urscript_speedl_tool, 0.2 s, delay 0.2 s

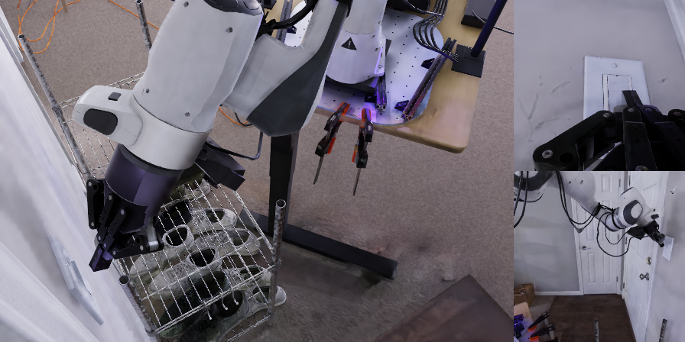R -188 513 237, -48 77 -42, 66 0 -75, 0. Camera 863, 0 81 58, 100 0 0

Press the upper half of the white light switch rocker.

speedl(in_tool([-0.012, -0.004, 0.010, 0.00, 0.00, 0.00]), a=5)
rq_move(255)
